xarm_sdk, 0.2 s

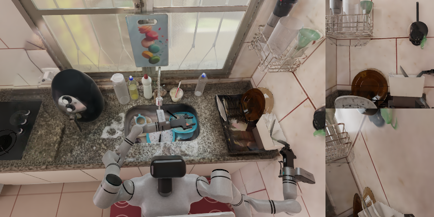R 199 -695 210, 93 -37 -5, -37 -87 -32, 2. L 370 -178 226, 14 -99 0, -99 -14 0, 41. Camera -108 20 1150, 53 -3 -85, -5 -100 0
right.set_servo_cartesian([198.8, -695.1, 209.8, -98.2, -71.0, -104.1])
right.set_gripper_position(30)
left.set_servo_cartesian([369.9, -178.1, 226.2, 60.5, -89.7, 37.6])
left.set_gripper_position(545)

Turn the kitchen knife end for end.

right.set_servo_cartesian([188.5, -694.9, 231.2, -98.0, -71.0, -104.2])
right.set_gripper_position(0)
left.set_servo_cartesian([371.9, -179.1, 226.0, -59.1, -89.7, 157.3])
left.set_gripper_position(532)
